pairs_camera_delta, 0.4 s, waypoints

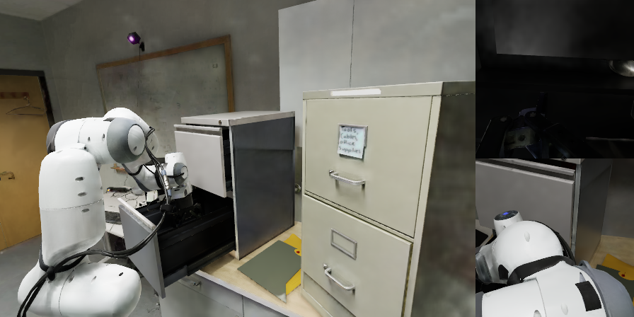R -207 316 1068, 18 98 11, 73 -21 66, 83. Camera 760, -5 -97 -24

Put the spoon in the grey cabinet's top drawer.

position x=+57 y=+57 z=+58 rotation rx=-0.5 ry=+0.9 rz=-2.6 grip=-1
